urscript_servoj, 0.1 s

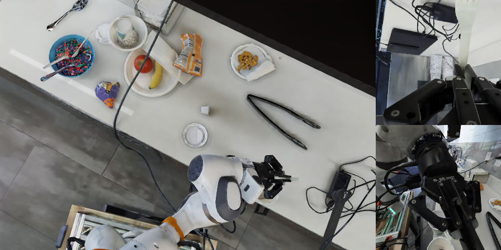R joints -37 -20 -7 -144 -83 149 101, 358 -433 267, 14 -82 -56, 99 17 0, 9. Camera 230 -147 1392, 19 4 -98, 23 -97 1
servoj([-0.6489, -0.3566, -0.1252, -2.5093, -1.4472, 2.5996, 1.7713])
rq_move(229)

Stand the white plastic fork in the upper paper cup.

servoj([-0.7058, -0.3322, -0.1718, -2.4884, -1.6037, 2.6728, 1.8451])
rq_move(255)
